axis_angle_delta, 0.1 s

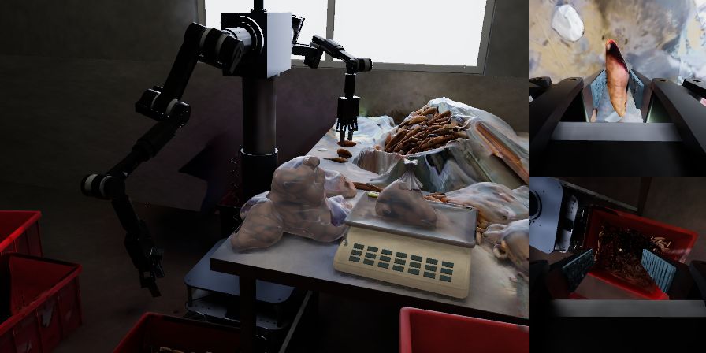R 17 -773 -128, 13 25 -96, 37 -91 -19, 68. L 362 322 51, 0 1 -100, 66 75 0, 33. Base. Camera 708 -1780 641, -32 88 -34, 94 34 0

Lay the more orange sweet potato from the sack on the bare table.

right position: 0.0 0.0 0.0; gripper: 7.0
left position: 0.0 0.0 -1.0; rotation: -0.79 -0.01 -0.62 0.1; gripper: 3.1
base: 0.0 0.0 0.0
